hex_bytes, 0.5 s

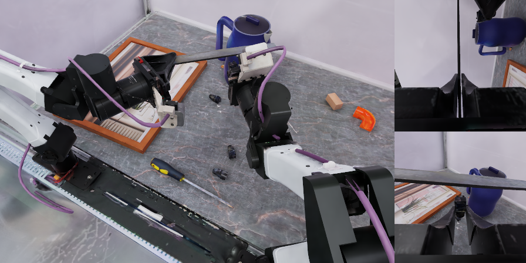R 87 471 552, -25 -13 96, 97 -9 24, 18. L -53 416 525, 83 0 56, 0 100 0, 5. Camera 716, 0 78 62, 100 0 0

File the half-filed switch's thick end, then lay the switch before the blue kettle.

87980D8297C48E286AFFF7F37FD7F88057EE7FCFFF
